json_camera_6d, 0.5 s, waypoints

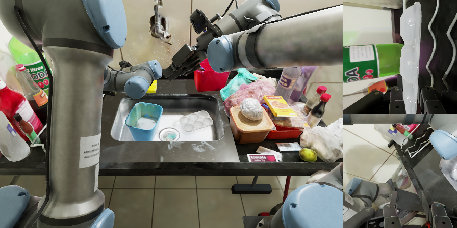R -6 -112 592, -81 55 20, 30 9 95, 36. L -347 -122 915, -93 17 32, 34 72 60, 19. Camera 613, -2 -73 -68
{"right": {"position": [-0.006, -0.112, 0.592], "rotation": [-0.503, -0.833, 0.232, 0.297, 0.085, 0.951], "gripper": 0.036}, "left": {"position": [-0.347, -0.122, 0.915], "rotation": [0.129, -0.671, 0.730, 0.343, 0.721, 0.602], "gripper": 0.019}}

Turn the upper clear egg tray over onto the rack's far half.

{"right": {"position": [-0.006, -0.112, 0.592], "rotation": [-0.503, -0.832, 0.232, 0.298, 0.084, 0.951], "gripper": 0.036}, "left": {"position": [-0.346, -0.104, 0.931], "rotation": [0.128, -0.671, 0.730, 0.343, 0.720, 0.603], "gripper": 0.000}}
